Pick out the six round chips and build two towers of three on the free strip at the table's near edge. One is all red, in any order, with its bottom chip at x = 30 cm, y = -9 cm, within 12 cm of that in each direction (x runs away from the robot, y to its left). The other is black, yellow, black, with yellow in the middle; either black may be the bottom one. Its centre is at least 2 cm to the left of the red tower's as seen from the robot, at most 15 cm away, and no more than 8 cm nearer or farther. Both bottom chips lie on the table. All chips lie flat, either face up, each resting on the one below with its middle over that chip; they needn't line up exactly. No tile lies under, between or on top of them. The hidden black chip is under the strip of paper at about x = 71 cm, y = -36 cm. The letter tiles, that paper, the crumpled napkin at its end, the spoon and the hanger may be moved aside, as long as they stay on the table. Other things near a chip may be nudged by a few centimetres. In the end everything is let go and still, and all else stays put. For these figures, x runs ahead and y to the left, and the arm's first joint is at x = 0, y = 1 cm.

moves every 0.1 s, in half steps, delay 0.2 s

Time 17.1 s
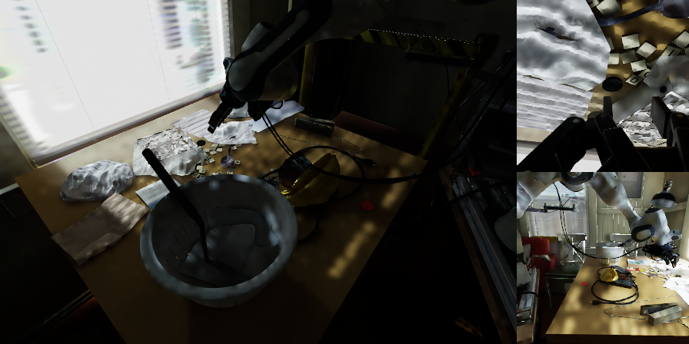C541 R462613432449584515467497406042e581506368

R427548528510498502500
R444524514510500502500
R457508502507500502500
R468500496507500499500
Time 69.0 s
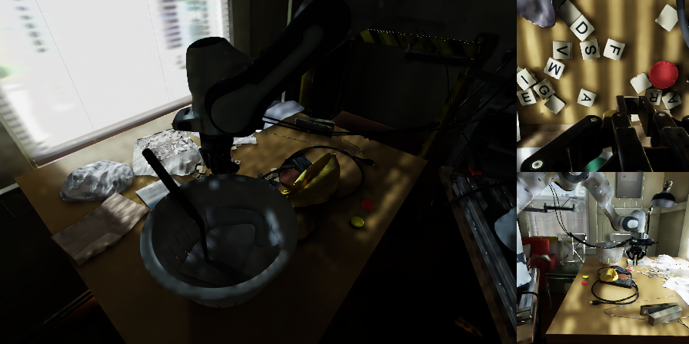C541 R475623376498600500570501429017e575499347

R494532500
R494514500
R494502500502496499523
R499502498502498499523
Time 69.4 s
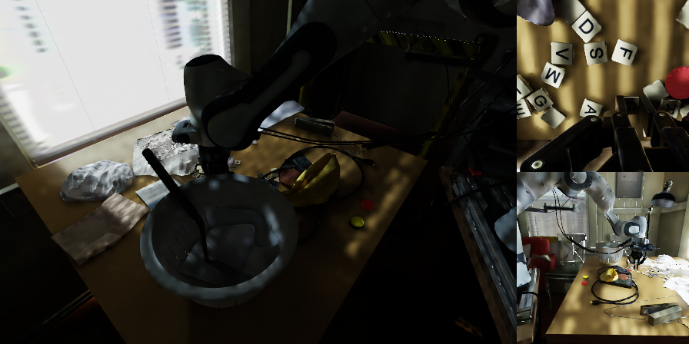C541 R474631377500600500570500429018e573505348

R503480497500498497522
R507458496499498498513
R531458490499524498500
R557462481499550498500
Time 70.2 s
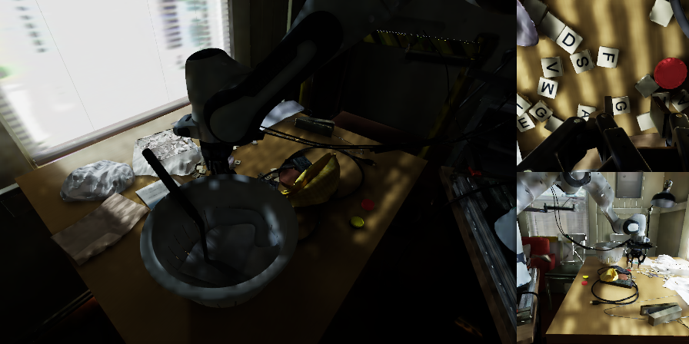C541 R477628376500600500554500416040e574501347

R555482485501532502500
R540482492501518502500
R529482494501510502500
R523482496500508503500
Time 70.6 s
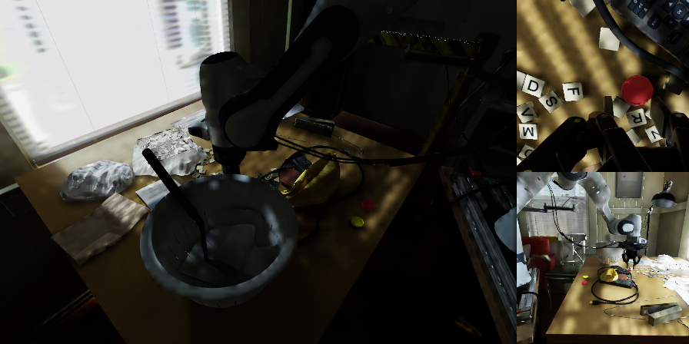C541 R484628373501600500534500406040e576496344

R520484496500506503500
R519484497
R517488496
R516492494
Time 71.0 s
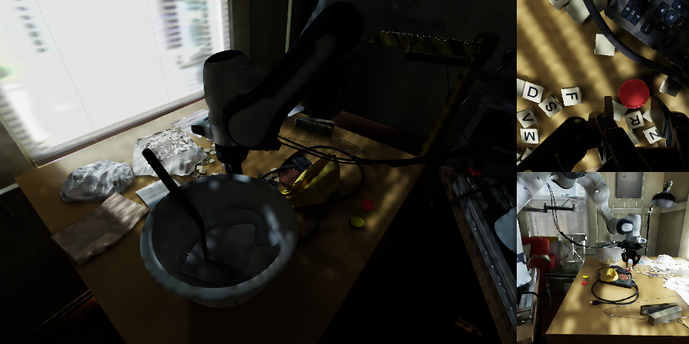C541 R485627373500600500531500405040e577494344

R512498495
R506502498
R501504502
R497504503
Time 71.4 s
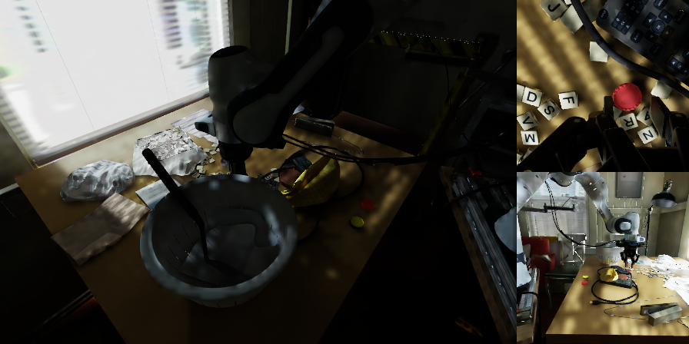C541 R487625372500600500530500405040e579491342

R495504504
R494502502
R494502502
R494502502
R494502502
R494502502
R494502502
R493516501500494500500
R492530499500488500500
R493536501500488500500
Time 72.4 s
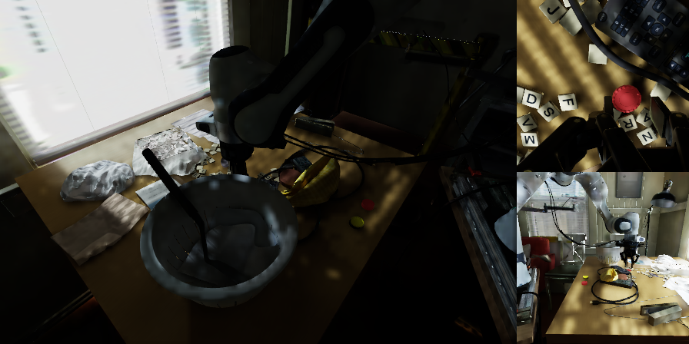C541 R488625372500600500530500405040e579491342

R492538499500490500500
R493532498
R493528498
R496518498
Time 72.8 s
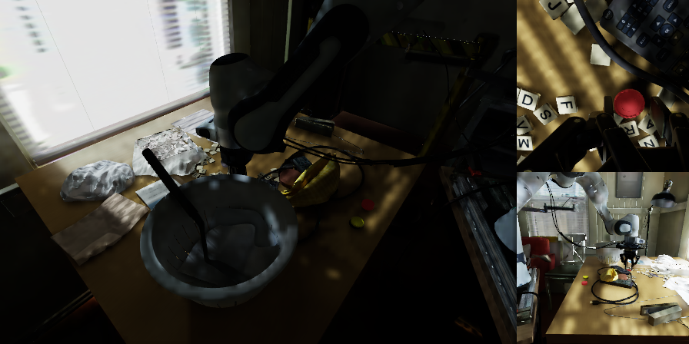C541 R488629372500600500534500406040e578493342

R500514497
R500508497
R499506496
R499506496
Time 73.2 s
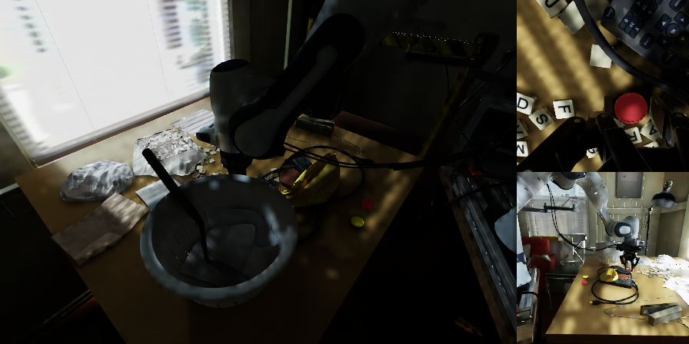C541 R488631372500600501534501406040e577495342

R499506496
R499506496
R500506497
R499506498
R501504502
R501504502
R501504502
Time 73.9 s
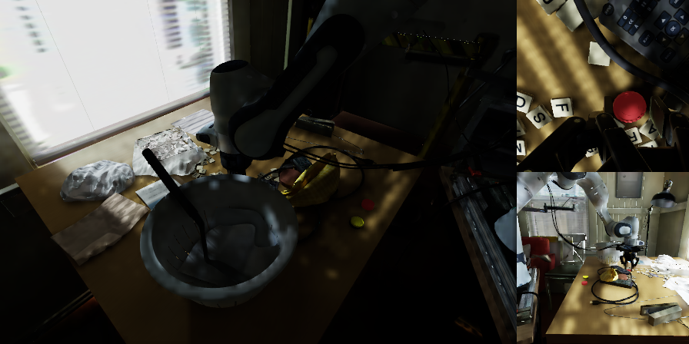C541 R487632372500600500535500406040e577495343

R503504500
R503504500
R503504500
R503504500
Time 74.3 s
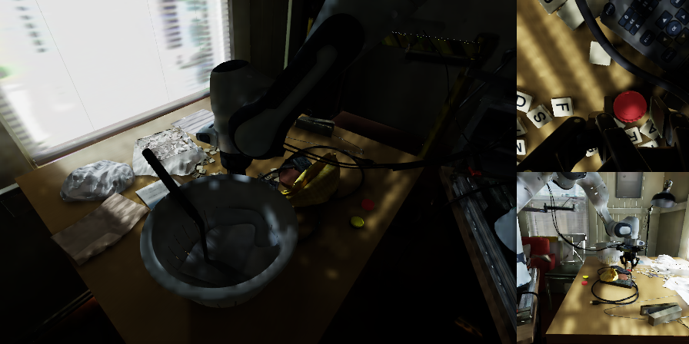C541 R487632372500600500535500406040e577495343

R503504500502502499460
R503502500500502500460
R504504499499502498464
R505504496499502498471
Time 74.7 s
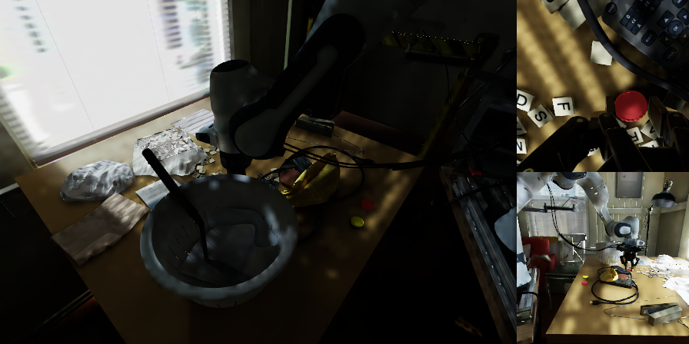C541 R487632372499600500536500407033e577495343

R505504496499502498471
R505504496499502498471
R505504496
R505504496
R505504496
R505504496
R505504496
R505504496
R505504496
R505504496
R505504496
R505482496
R505460496
R518424506499514498490
R530390517499524498490
R575364520500542497490
R617350521499554496490
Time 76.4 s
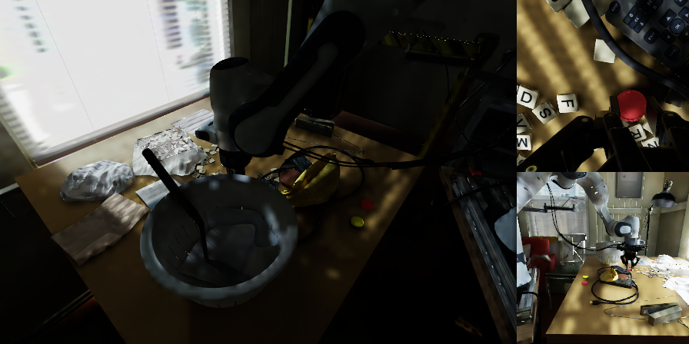C541 R486629373499600500534501406030e578493343

R666374501499568496490
R696402478497578497490
R718430454497580497490
R725448444497578500490
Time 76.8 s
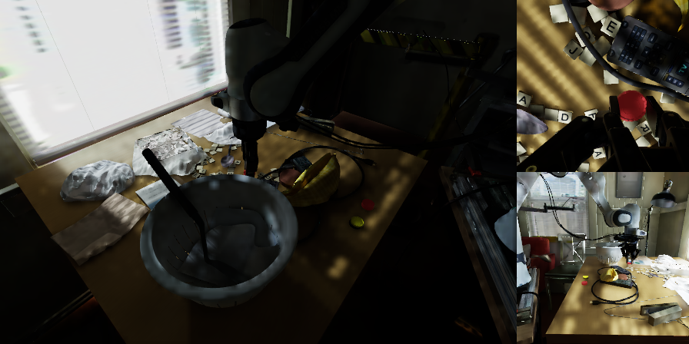C541 R498614379499600501510501400030e588480343

R726456439498576501490
R725456441500576503490
R721458442498580504490
R716460440497582505490
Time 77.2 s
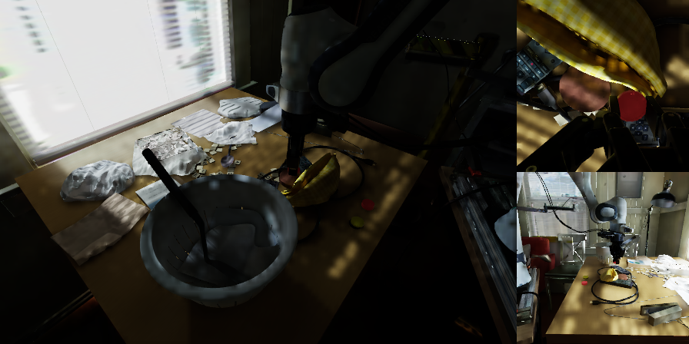C541 R527609375502600502473502404030e606466339

R695494442495568507490
R673526445495552507490
R628560457495532507490
R592582469497520505490
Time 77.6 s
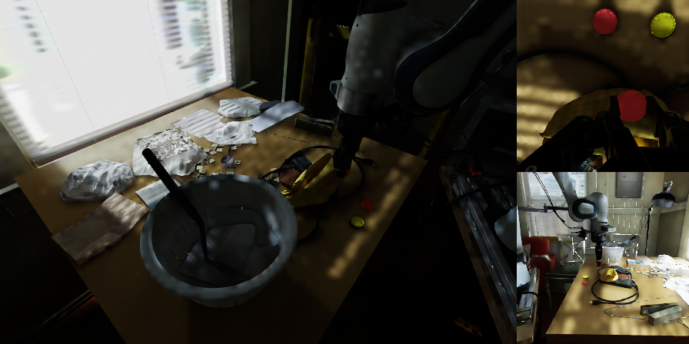C541 R556608370503600502441503419030e625458339

R557578483497514503490
R536572493500508500490
R520558499
R513548500
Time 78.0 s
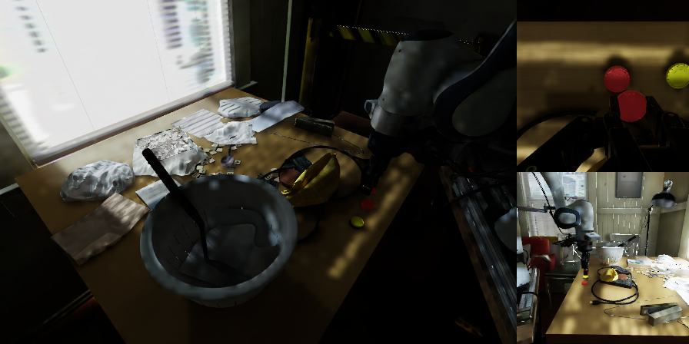C541 R570618365500600500433500425030e625458340

R510538502
R508532506
R502520509
R501510510
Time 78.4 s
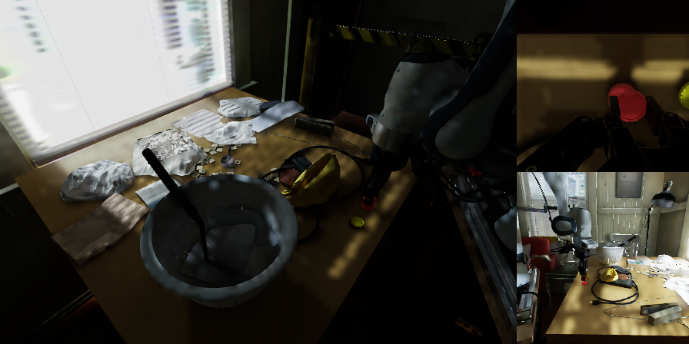C541 R572626364500600501434501425030e615461339

R499504508
R498498507
R498498504
R500496506
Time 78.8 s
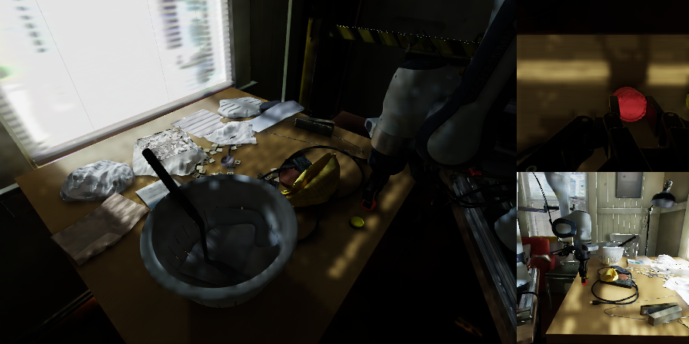C541 R573628365501600501434501425030e612462341

R500498503
hold
hold
hold
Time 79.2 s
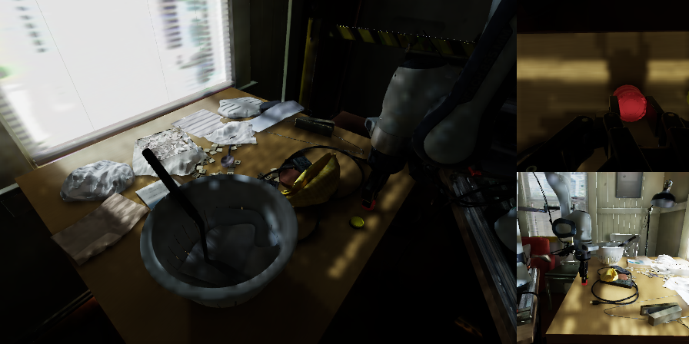C541 R572628365500600501433501426030e612462341

hold
R502498499498500501514
R502498499498500501512
R500476500500500500511
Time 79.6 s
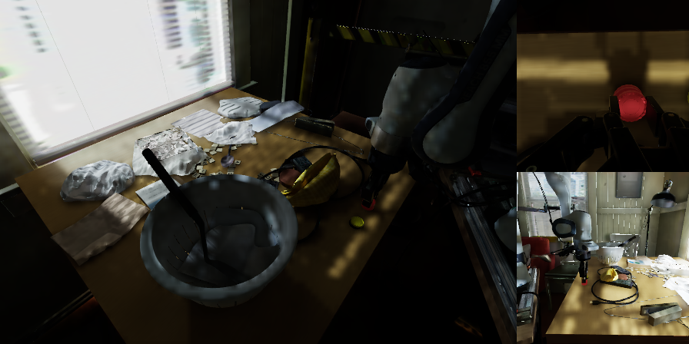C541 R572628365500600501433501426030e612462341

R500454503
R494414508
R487382506
R470364533496506501500
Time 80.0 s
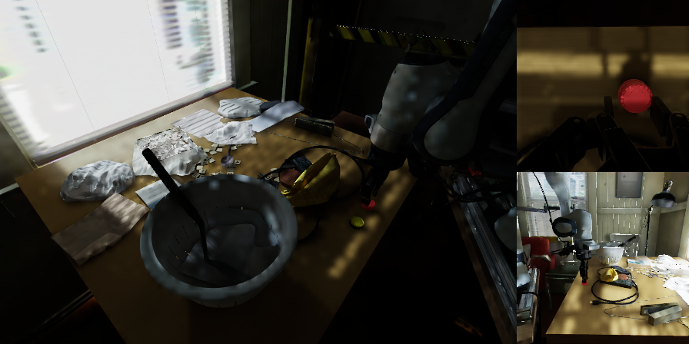C541 R572626368501600502434502425041e615461340

R455356564494506502500
R436394604494506502491
R424438633497504500491
R418484651499500496488
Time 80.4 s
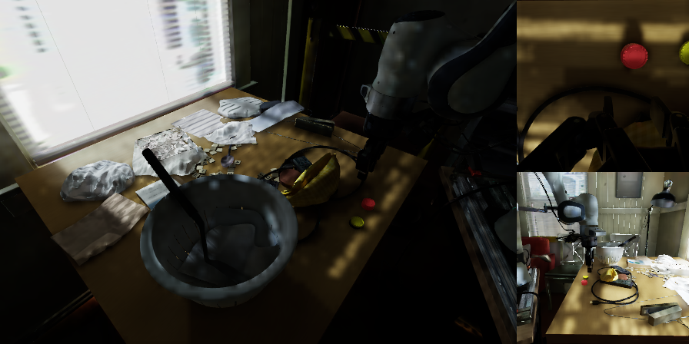C541 R567609375500600501433500426039e632456342

R412516659501498492494
R405534667504496489490
R403542674505496488494
R404544678504496486490
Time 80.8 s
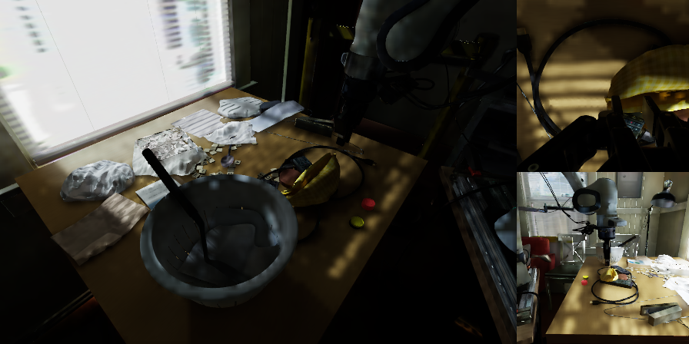C541 R555600396494600498431495427024e627458343

R403542679502498487494
R400538679501498489490
R396534677501498492495
R395538676499498493488
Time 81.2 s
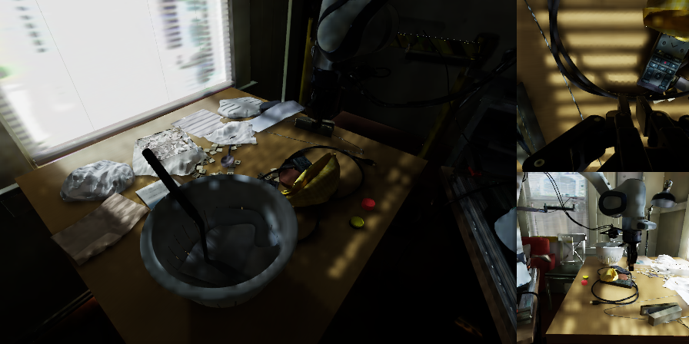C541 R542603421497600500432498427013e605468348

R395542673499498493493
R404568652499498493492
R414590633499498493500
R432604597499498496500
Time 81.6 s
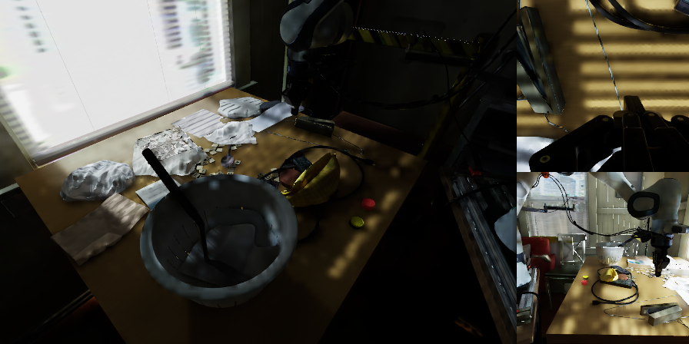C541 R529606446498600501432499427001e591484360

R446608569
R460588542
R468566527
R473544518
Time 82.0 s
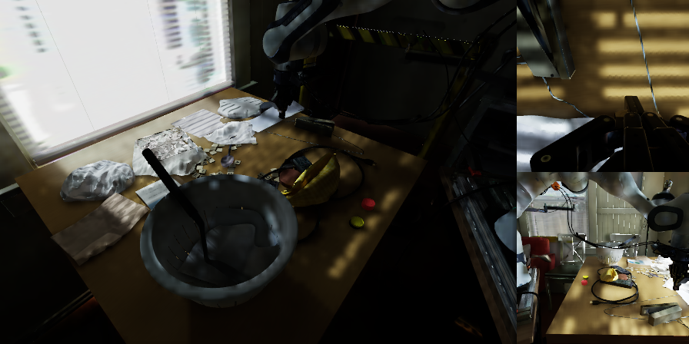C541 R521620460499600500432499427000e584502371

R478530511
R482518507
R487510503
R490504501
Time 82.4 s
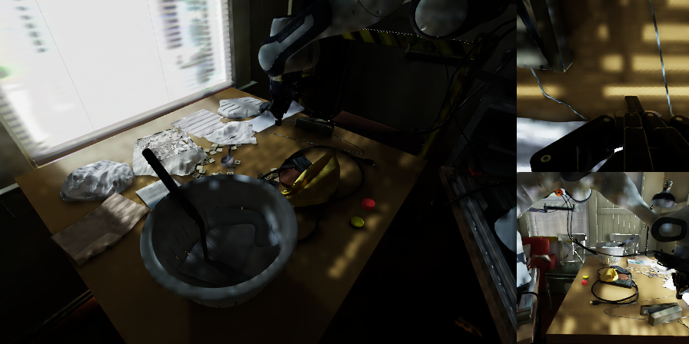C541 R519628463499600500433499426000e583511375

R492500499
R493500498
R495500497
R496502498
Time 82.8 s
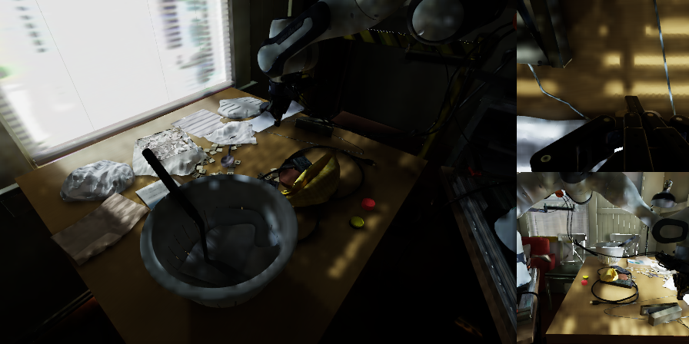C541 R518628464499600500433499426000e583512375

R497504500
hold
hold
hold
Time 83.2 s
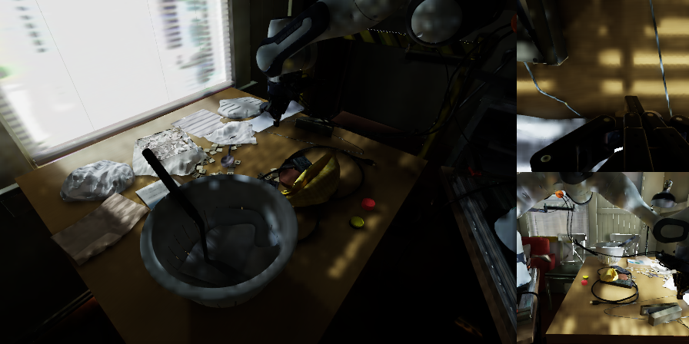C541 R517628463499600500433499426000e582513375

R504498502
R504496502
R504496502
R503496500
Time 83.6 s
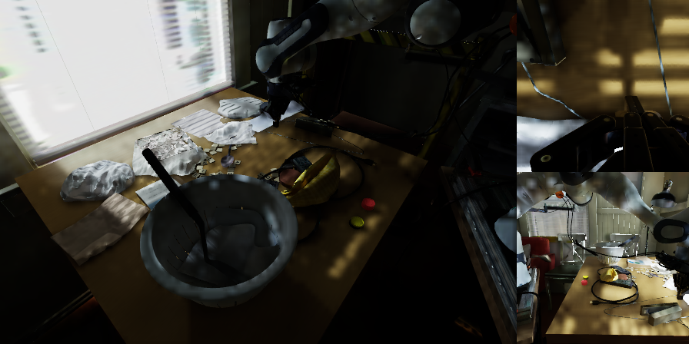C541 R517629463499600500432499426000e582514375

R503498500
hold
R503506500
R502514499
R502518499
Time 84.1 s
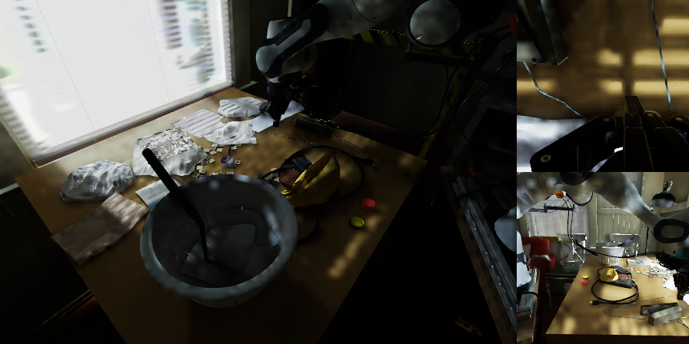C541 R517629463500600500432500426000e582514376

R502522499
R494520502
R485516504
R477510509
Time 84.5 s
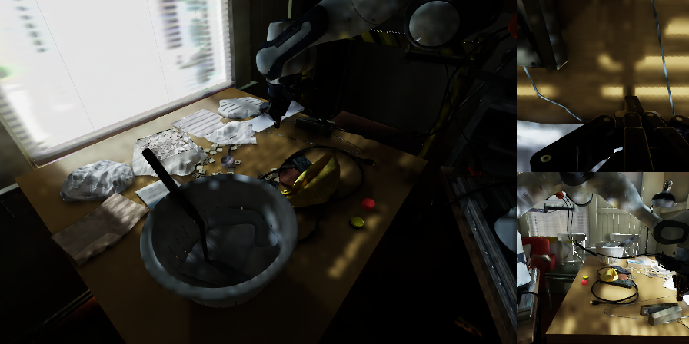C541 R518630463500600500432500426000e582515376

R472508510
R472506510
R471506512
R471508512
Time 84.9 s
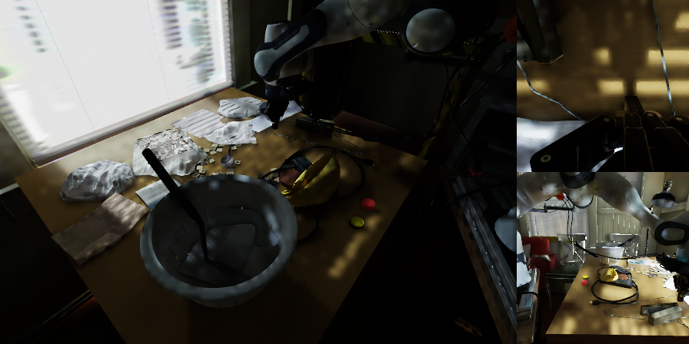C541 R516631464500600500432500426000e582517376

R471508512
R471508512
R469508510
R474506509
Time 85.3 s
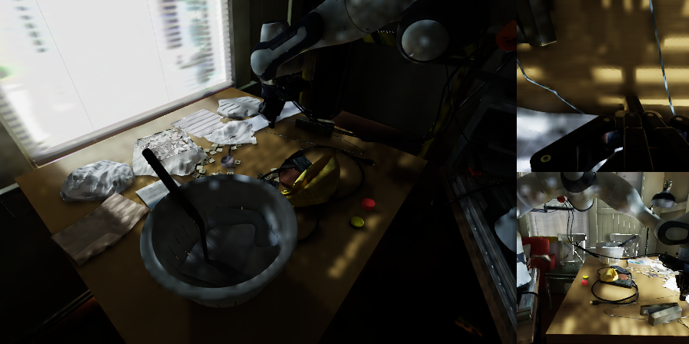C541 R513631465501600500432501427000e582521377

R477502509
R482502507
R485504504
R490506503
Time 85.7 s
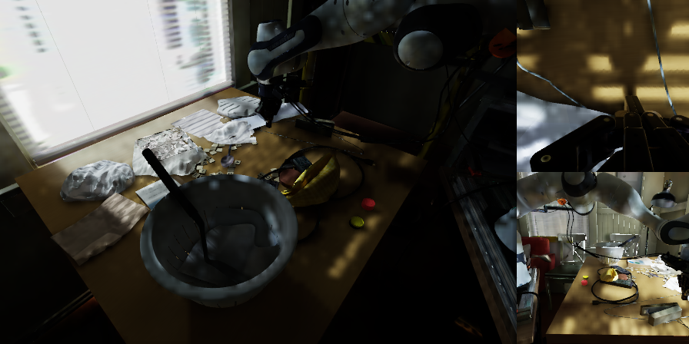C541 R510631466501600500432501427000e582524378

R491506502
R493506501
R492506499
R493504501
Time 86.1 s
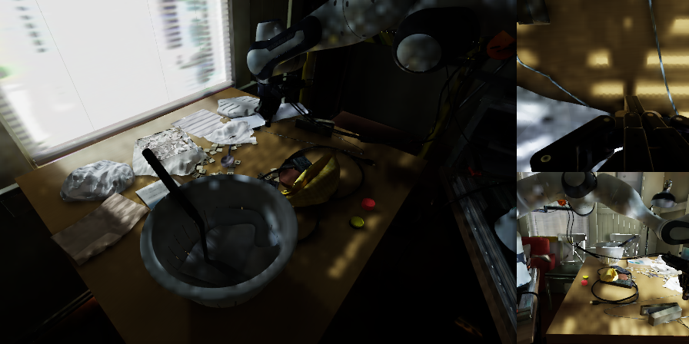C541 R510631466501600500432501427000e582525379

R494504500
hold
hold
hold
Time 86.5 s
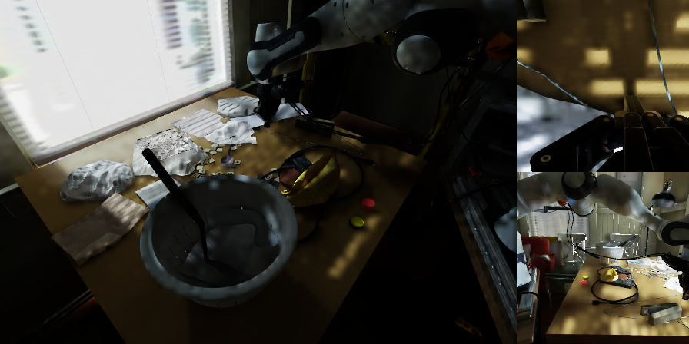C541 R509631466500600500432500426000e582526379

R505488496502506499500
R511478491502512499500
R504468486502520499500
R499460480502524499500
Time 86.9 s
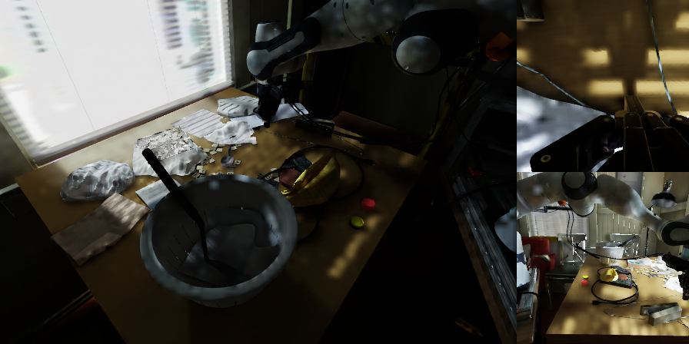C541 R509631466500600500431500427000e582526379

R481464477500530497500
R465470474500532497500
R464478476499528496500
R463486484500522497500
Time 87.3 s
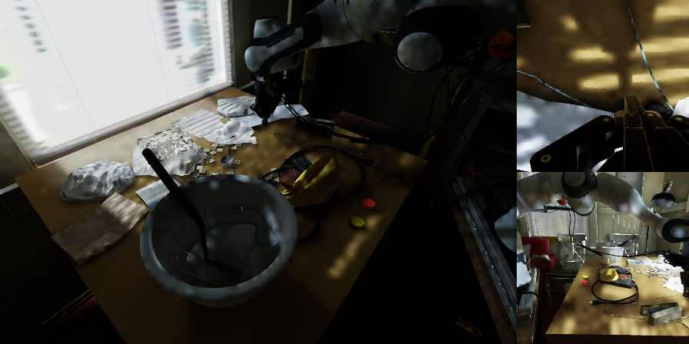C541 R506628465499600500423499436000e582525379

R478498492502514496539
R489506499502508496539
R500508503502504496535
R503506503503502497525
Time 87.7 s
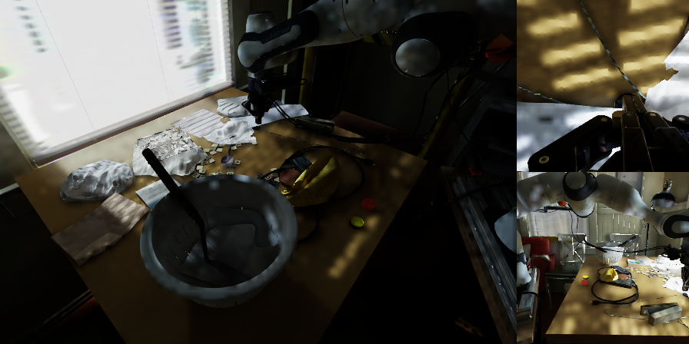C541 R501625462499600499416499445009e581527378

R505502503502500499516
R504498502502500499506
hold
hold
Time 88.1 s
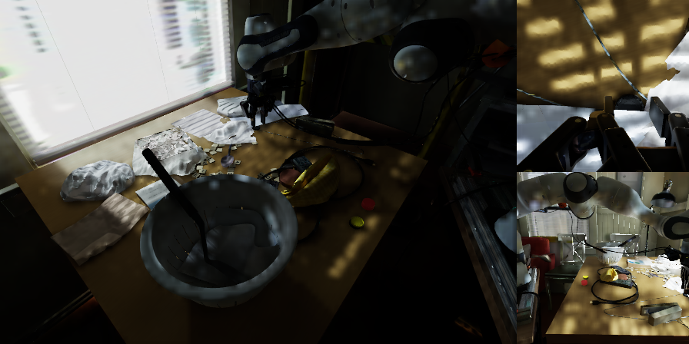C541 R501626463500600500415500447039e581529378

R498500494
R498500494
R499502496
R503502497
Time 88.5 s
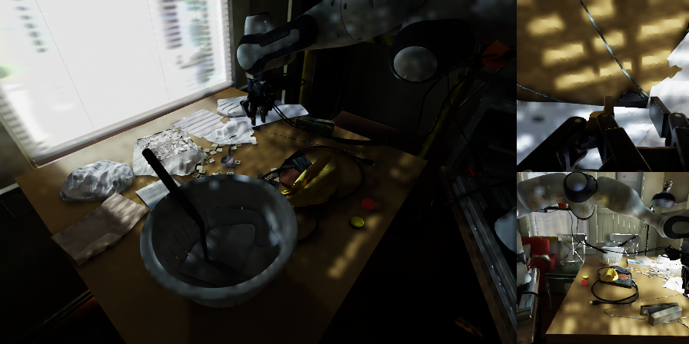C541 R501626463500600501415500447039e581529378

hold
hold
hold
hold
